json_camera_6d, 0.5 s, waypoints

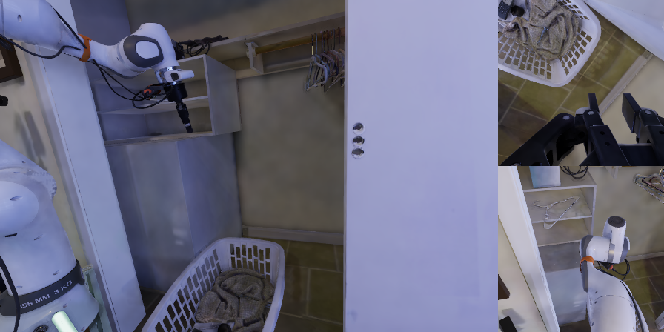R -235 -145 778, 22 89 41, -28 -34 89, 30. Camera 849, -10 -97 -21
{"arm": {"position": [-0.235, -0.145, 0.778], "rotation": [-0.933, 0.313, -0.176, -0.284, -0.345, 0.895], "gripper": 0.030}}

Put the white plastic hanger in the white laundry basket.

{"arm": {"position": [-0.354, -0.320, 0.861], "rotation": [-0.871, 0.364, -0.331, -0.463, -0.379, 0.801], "gripper": 0.030}}
